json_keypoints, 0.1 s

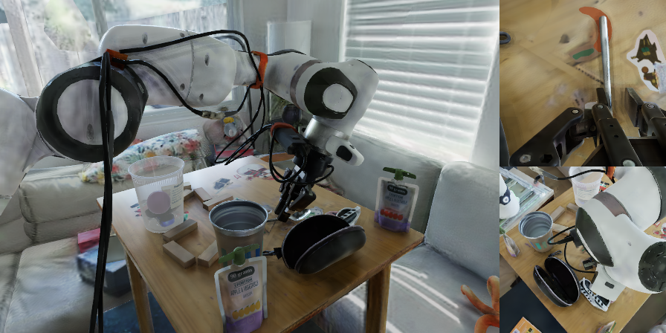R 625 -42 19, -40 27 -88, 55 83 0, 25. Camera 128 -458 398, 64 66 -38, 71 -70 -3
{"arm": {"points": [672.2, -74.3, 124.3, 612.1, -61.0, 18.8, 637.0, -23.6, 18.9]}}

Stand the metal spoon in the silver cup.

{"arm": {"points": [670.4, -76.0, 122.4, 610.4, -65.1, 16.6, 634.5, -26.7, 16.6]}}
